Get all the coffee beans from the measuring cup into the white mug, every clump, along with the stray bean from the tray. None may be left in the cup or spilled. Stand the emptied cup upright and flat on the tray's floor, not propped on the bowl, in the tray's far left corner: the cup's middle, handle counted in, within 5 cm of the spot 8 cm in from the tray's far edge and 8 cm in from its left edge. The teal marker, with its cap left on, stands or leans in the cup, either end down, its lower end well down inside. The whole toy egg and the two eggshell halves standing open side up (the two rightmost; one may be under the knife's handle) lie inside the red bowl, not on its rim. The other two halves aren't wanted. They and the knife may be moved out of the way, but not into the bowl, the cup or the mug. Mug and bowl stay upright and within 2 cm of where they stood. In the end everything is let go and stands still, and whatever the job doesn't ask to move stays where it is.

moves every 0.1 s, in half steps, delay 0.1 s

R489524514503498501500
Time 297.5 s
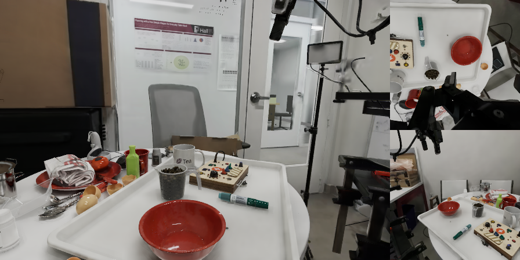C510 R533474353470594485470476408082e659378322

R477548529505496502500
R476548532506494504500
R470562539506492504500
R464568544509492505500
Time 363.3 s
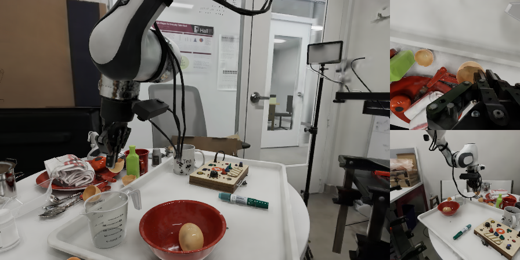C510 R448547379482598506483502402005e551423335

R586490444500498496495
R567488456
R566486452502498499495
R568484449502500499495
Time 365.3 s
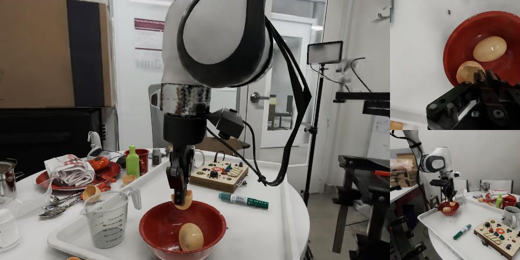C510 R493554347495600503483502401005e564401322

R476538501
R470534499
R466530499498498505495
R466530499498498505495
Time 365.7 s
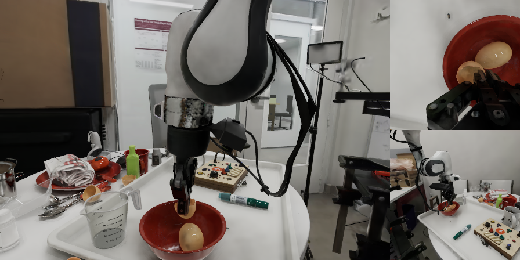C510 R494558347495600503482502402005e562404323

R466528499499498507495
R466528499499498507495
R468528498499496507495
R468524498499496507495
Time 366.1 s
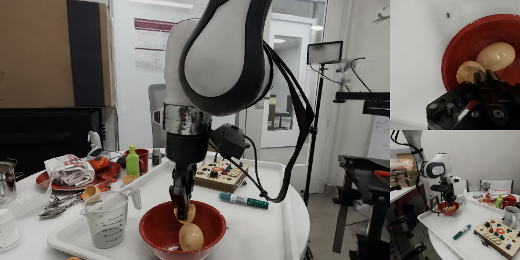C510 R494562347496600503482503402005e560406323

R468518498499496507495
R468514498499496507495
R468510498497498508495
R468508498497498508495
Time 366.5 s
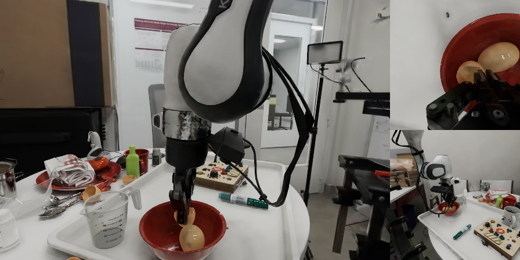C510 R494563347496600504482503402005e559408323

R468508498497496508495
R473508500498496505495
R483506502
R491504500
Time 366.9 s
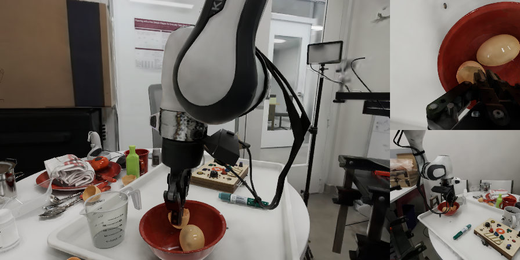C510 R491564347493600502483501401005e558409324

hold
hold
hold
hold
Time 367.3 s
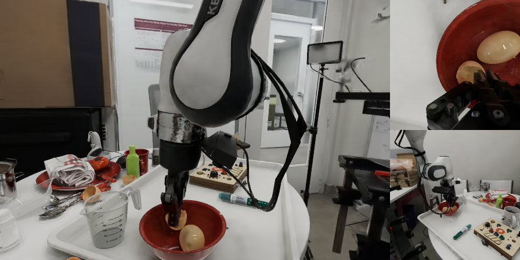C510 R490565347492600502484501401005e558410324

R503498501
R503498501
R503498501
R503498501
R503498501
R503498501
R503498501500500500514
R503498501500500500513
R503498501500500500512
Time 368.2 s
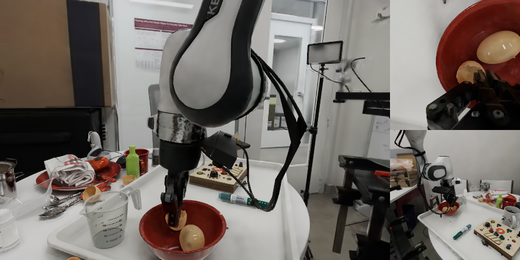C510 R490565347492600502484501401010e558410324

hold
hold
hold
hold
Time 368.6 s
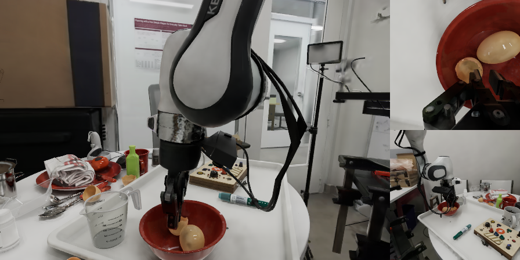C510 R490565347492600502484501401018e558410324

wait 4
R500464504501504502500
R495430509502508504500
R482422531501510506505
R472426547500514504505
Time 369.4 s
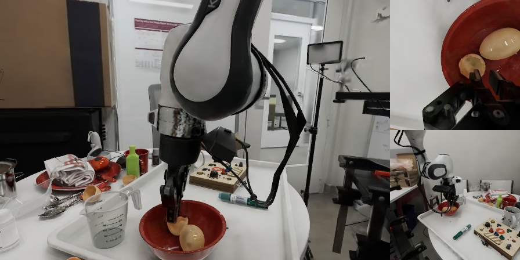C510 R488561349490599503483502401018e559408325

R467442561499516503500
R478468546498514501500
R468486549498514501500
R460500555498514501500
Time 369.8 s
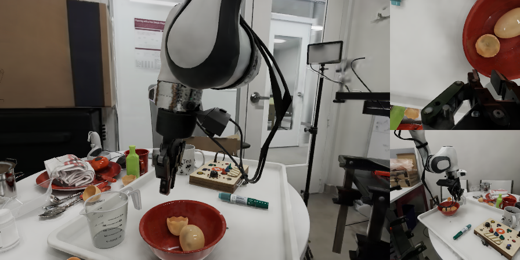C510 R485552358486599505478502403023e562403327

R448504566498514501500
R450510558497512499500
R446516562498512501500
R441520567498512501500
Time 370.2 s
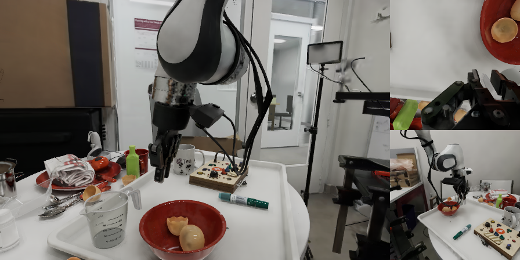C510 R480549367484599506472501404023e561404331

R438520573498512501500
R447520560498510501500
R444520563498510501500
R441520567498510501500
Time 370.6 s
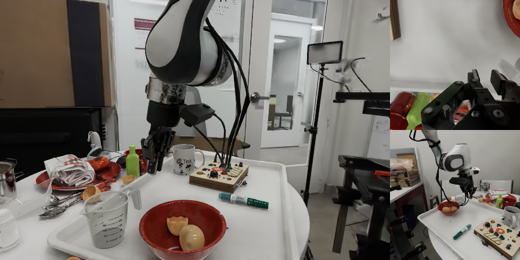C510 R474549378482598507467501405023e559408335

R436520574499510503500
R443520561498508501500
R442520564498510501500
R441520565498510501500
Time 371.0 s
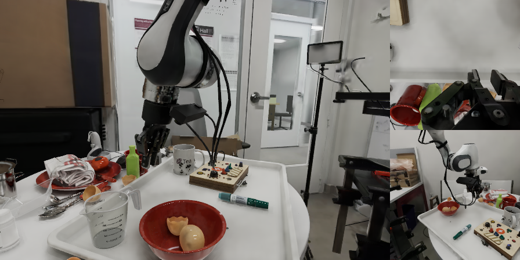C510 R468549388480598508463500407023e557413339

R434520575499512503500
R444520559500510500500
R444522563498510501500
R443522561498512501500
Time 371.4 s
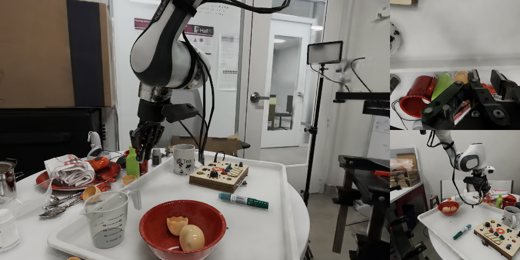C510 R462549397478597509460499408023e555417343

R441522560498512501500
R445522556498510501500
R455522540500508500500
R460526531500508500500
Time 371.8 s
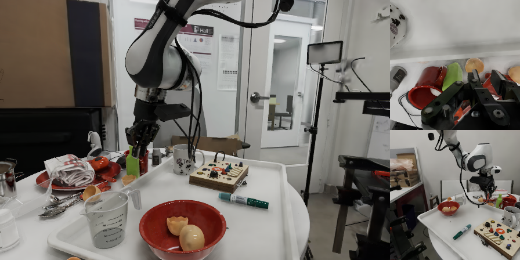C510 R456549408476596510456498410023e553424347

R465526524499508498500
R468526520497508499500
R471526519497506499500
R475526517499506498500
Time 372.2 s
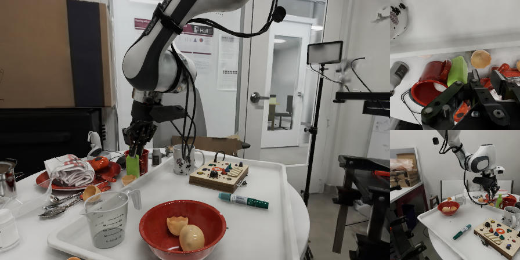C510 R453550411475596511454498411023e552428349

R477524516498506496500
R478524513498506496500
R478522513498506496500
R481522507
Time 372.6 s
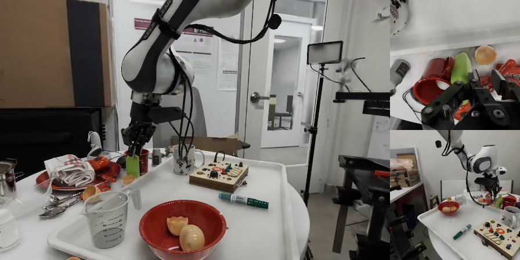C510 R451551415474596512453498412023e551432351

R486520503
R488520499
R490518498
R492516497
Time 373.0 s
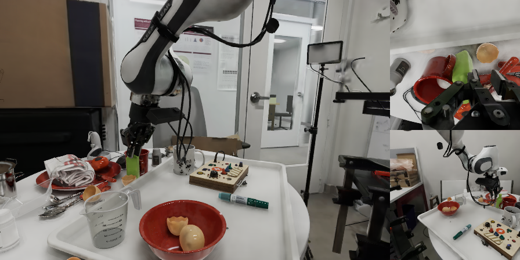C510 R450552416474596512452498412023e551434351

R492516497
R490514498
R491510500
R494504501
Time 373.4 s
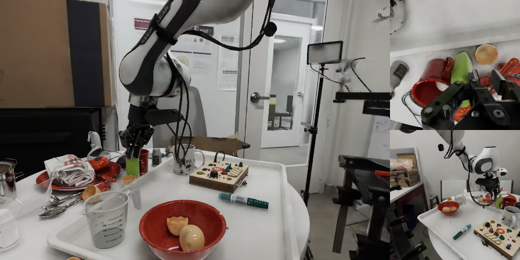C510 R449554415475596511451497413023e551435352

hold
hold
R502496499
R504498500
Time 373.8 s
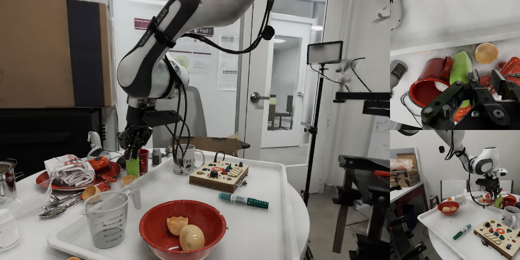C510 R448554415476596511451498413023e550437352

R504498500
R504498500
R504498498
R504498498
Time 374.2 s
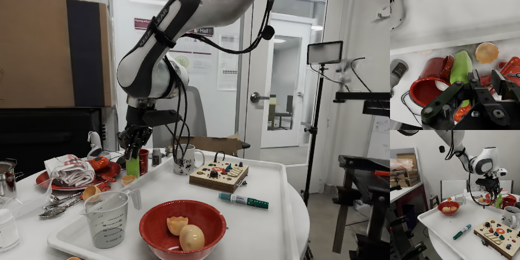C510 R448554416476596512451498413023e550437351

R504498498
R504498498
R497498479502488499500
R490498461504478498500
R483518448505470497500
R481536443505468497500
R487534460504476500500
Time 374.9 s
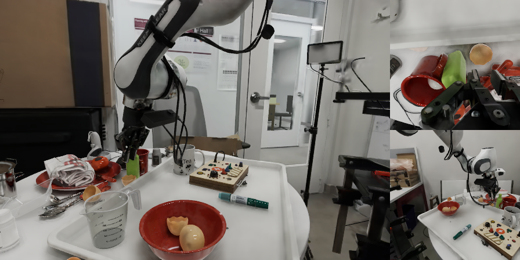C510 R447555411477597512458501409023e550437350

R493546481503484501500
R495550498504490503500
R492550506503492505500
R486540507504494507500
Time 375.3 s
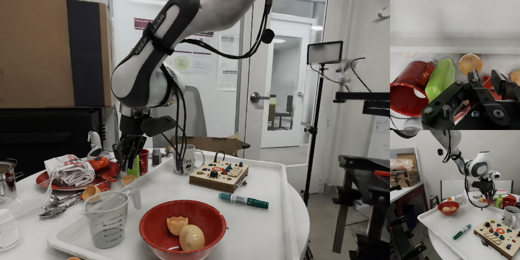C510 R447560406479597511464502407023e549439349

R481536507502494508500
R481530507502494508500
R479526508502494508500
R481526507502494508500
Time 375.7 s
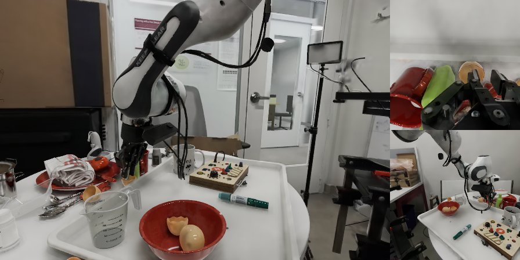C510 R448565406479597511464503407023e548443349

R481526507502494508500
R481526507500496509500
R481524507500496509500
R481518507500496509500
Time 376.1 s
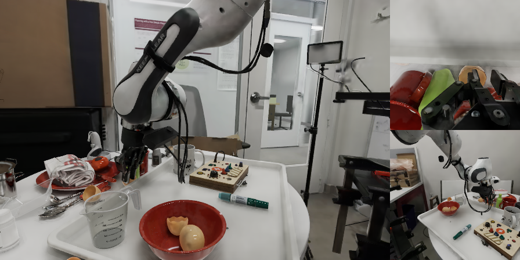C510 R448568406479597511465503407023e548446349

R481512507502496508500
R480508505502496508500
R480506505502496508500
R480504505502496508500
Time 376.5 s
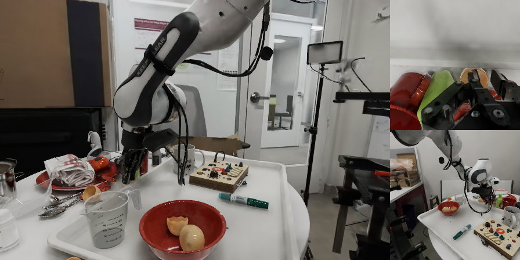C510 R448570407479597511465503407023e548447350

R482506504502496508500
R487506504501496506500
R491506504
R495502503
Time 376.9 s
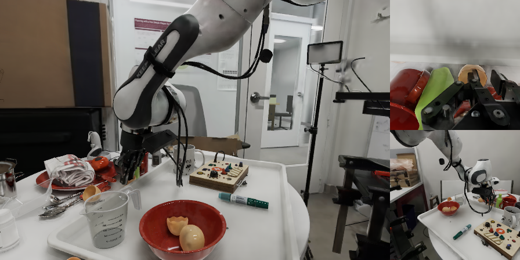C510 R447570407477597512465503406023e548448350

R496500500
hold
R498498496
hold
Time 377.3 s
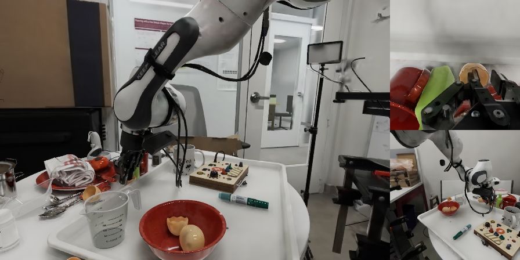C510 R446570408476596512466503406023e548449351

hold
hold
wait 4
R504500498500500500477
R504500498500500500477
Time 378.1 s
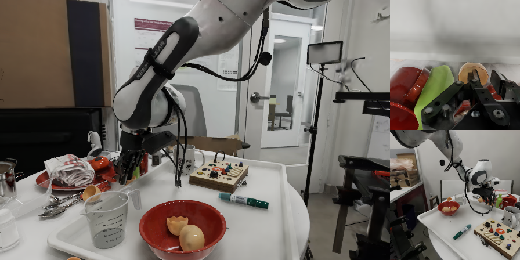C510 R446570407475596512466503406021e548449351

R504500498500500500480
R504500498500500500490
R504500498499500498495
R504500498499500498495
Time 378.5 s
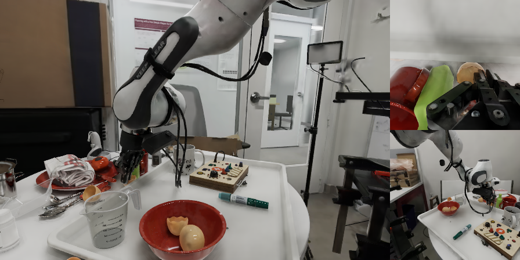C510 R446570407475596512466503406005e548449351

R504500498499500498495
R504500498
R504500498
R504500498
R504500498
R501466497499492498495
R501430497500486496495
R507388479499476494495
R519356462498470492495
R537370439497468490495
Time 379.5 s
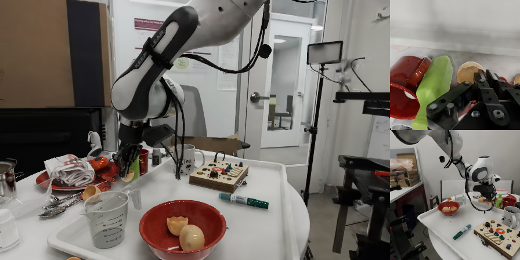C510 R444563407475596510474503404005e549444350

R555398422498470487495
R567428414499472489495
R560458432502478490495
R561474434503480492495
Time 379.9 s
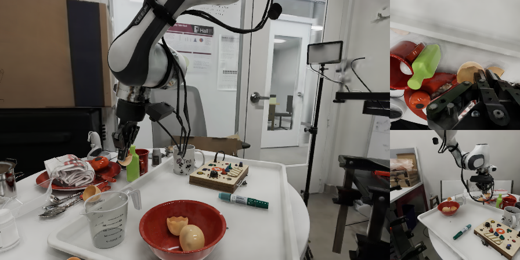C510 R448549397477597505488502401005e552427346

R561480434504482494495
R560482428505480496495
R548480443504484498495
R547478441504484500495
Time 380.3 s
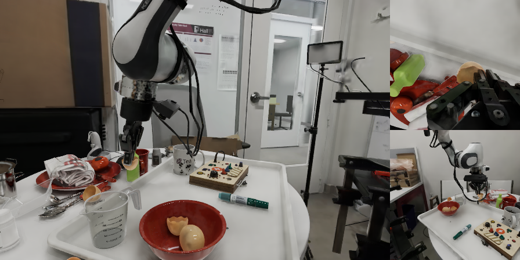C510 R456548386481598502497501400005e554419342

R549478440504482500495
R554480433504482500495
R543480448504484500495
R543478443504484500495
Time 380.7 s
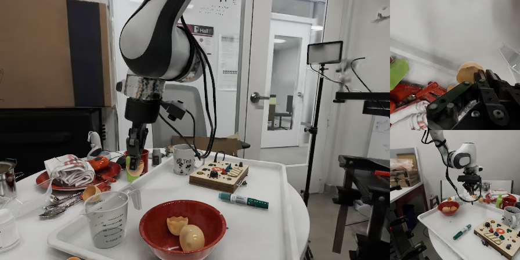C510 R462548377483599500504501400005e556414339

R544478440504482500495
R549478431504482500495
R539480447505486502495
R540478445505484502495
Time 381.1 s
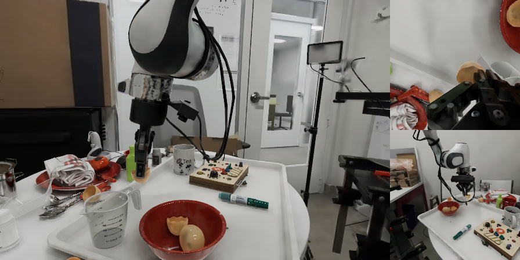C510 R469548365485599498513500401005e559408336

R541480442505482502495
R546480435505480502495
R535480449505484502495
R536482447505484502495
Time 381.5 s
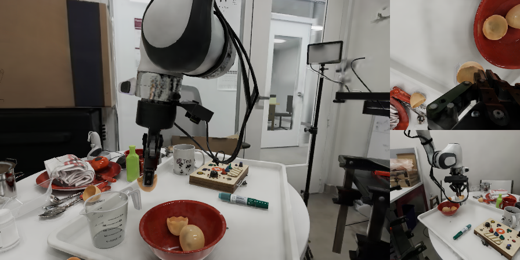C510 R476548355487599497520500402005e562404332

R537486444505482502495
R540492436505480502495
R529490450504484503495
R526506454504484503495
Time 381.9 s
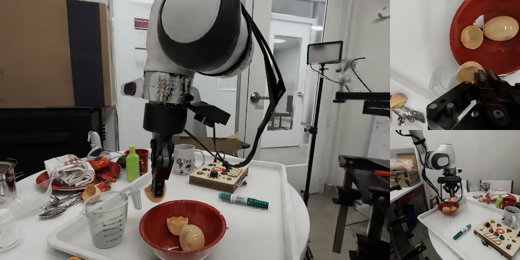C510 R483549345489599497528500404005e564401329

R521520461504482503495
R513518476504484503495
R505530484504486505495
R496536491504488505495
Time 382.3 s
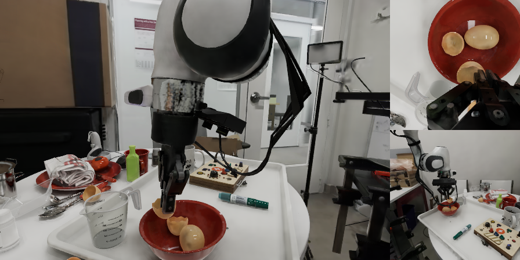C510 R488552337492600496535499406005e564400327

R489542496504490505495
R485534501504492505495
R480530505503492505495
R475526508503494505495e481526520
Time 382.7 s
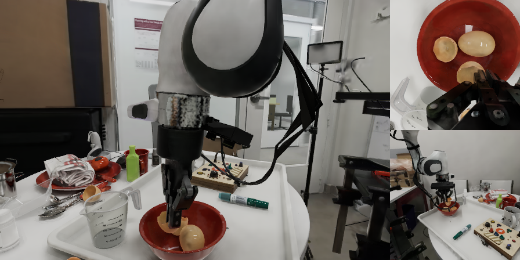C510 R491558335493600496539499408005e562403327

R471524510503494505495
R467522510501496506495
R466522508502498508495
R465522506502498508495
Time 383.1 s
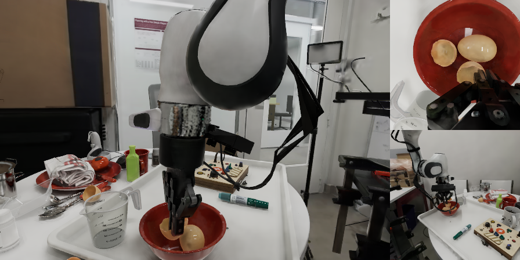C510 R492561335494600496542499409005e561405328

R465524506501498506495
R465518506501498506495
R466512508501498506495
R467506510504498507495
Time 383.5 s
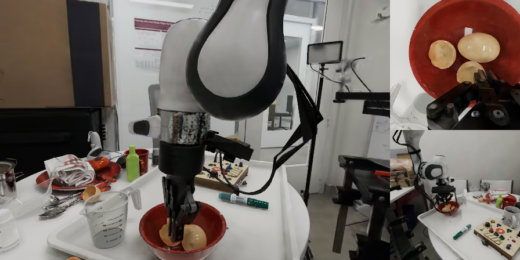C510 R492564335494600496542499409005e559407328

R467504510504498507495
R467502510502498508495
R469502509502500508495
R474504506
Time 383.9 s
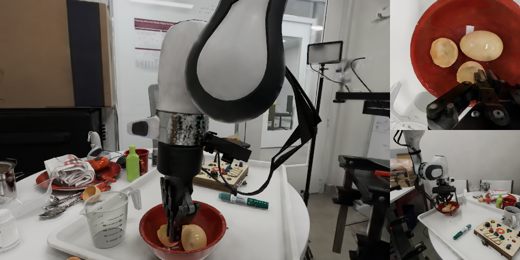C510 R490564335493600496543500410005e559407329

R482504504
R491504500
R496502497
hold
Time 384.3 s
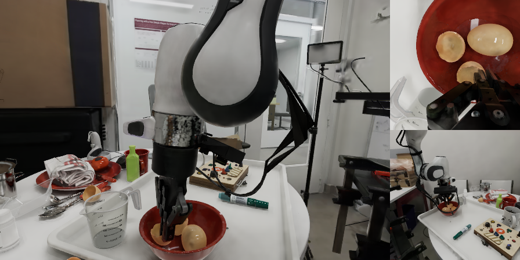C510 R488565336490599496544501410005e558409330

hold
hold
R503496501
R503496501
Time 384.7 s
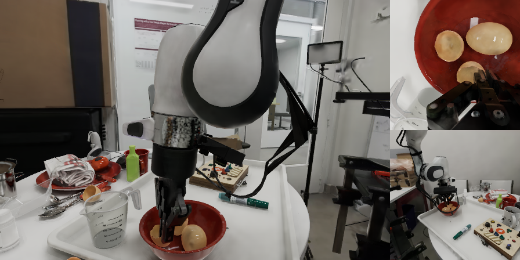C510 R487565336490599496543501410005e558409330

R503496501
R503496501
R503496501
R503496501
R503496501502500499514
R503496501502500499513
R503496501502500499513
R503496501
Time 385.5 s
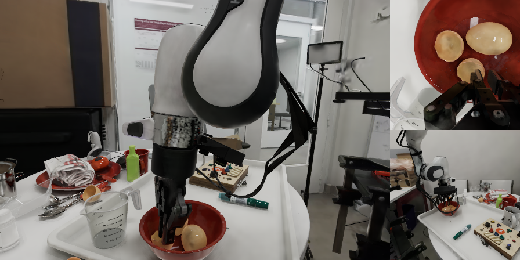C510 R487565336490599496543501410016e558409330

R503496501
hold
hold
R504500498
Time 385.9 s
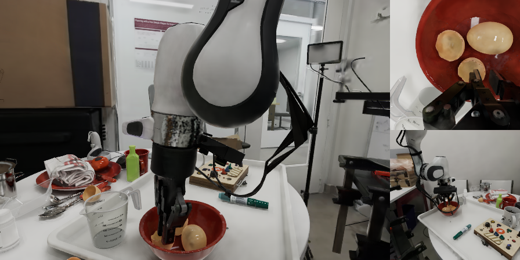C510 R487564336490599497543502410018e558409329

R504500500
R504500500
R504500500
R507468505498506492500
R511436508498514487500
